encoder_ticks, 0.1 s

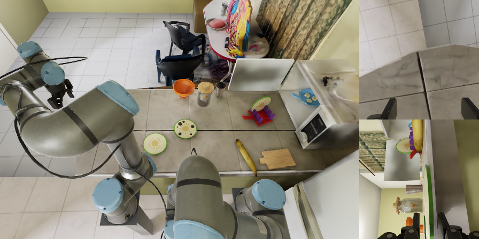R joints 177 -46 127 -79 -157 272, 126 -64 4, 89 -46 0, 0 1 -100, 26. L joints -42 -92 -102 -78 90 -33, 430 581 242, 0 0 -100, 99 -17 0, 79. Camera -191 47 997, 57 -2 -82, -1 -100 1
4059,1521,3497,1147,258,5138,26,1567,997,892,1166,3072,1677,79

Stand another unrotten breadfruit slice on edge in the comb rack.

4056,1520,3499,1145,255,5139,26,1567,997,892,1166,3072,1677,80
